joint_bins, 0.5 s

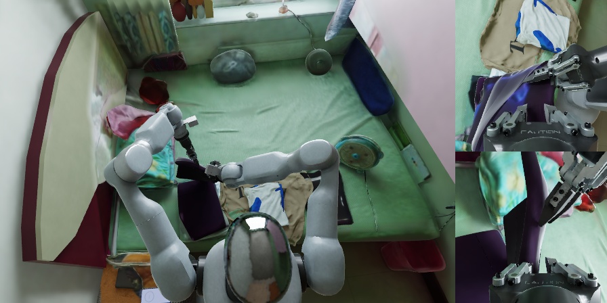R joints 45 80 -94 100 96 -24 25, 506 169 352, 50 44 -75, 87 -31 39, 21. L joints -60 -64 122 -64 -74 28 78, 507 210 413, -31 -27 -91, -87 -32 39, 28. Camera -23 49 1462, 49 1 -87, -2 -100 -2

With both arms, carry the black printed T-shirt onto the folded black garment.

128 128 128 128 128 128 128 0 125 129 128 123 128 127 122 162
